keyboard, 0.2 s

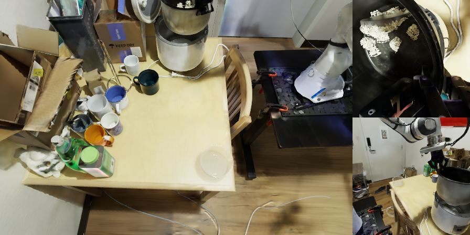R 84 513 733, -11 94 33, 40 34 -85, 15. Camera 887, 0 89 45, 100 0 0

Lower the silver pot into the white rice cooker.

> a3 f4 w9 x15
